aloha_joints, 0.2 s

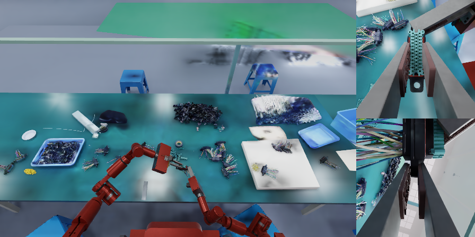R joints 131 -80 -151 -109 -25 65 -50, 477 -80 198, 95 28 -9, -1 32 95, 7. L joints -144 -92 138 -70 -76 69 55, 491 -19 218, -4 -81 -58, -98 15 -13, 12. Camera -60 -13 1259, 67 1 -74, 1 -100 0
[-2.514, -1.607, 2.408, -1.217, -1.331, 1.204, 0.959, 0.13, 2.294, -1.403, -2.640, -1.902, -0.432, 1.142, -0.869, 0.08]

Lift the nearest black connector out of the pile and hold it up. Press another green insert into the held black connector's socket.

[-2.539, -1.632, 2.393, -1.142, -1.359, 1.232, 0.986, 0.00, 2.296, -1.403, -2.637, -1.901, -0.437, 1.141, -0.865, 0.00]
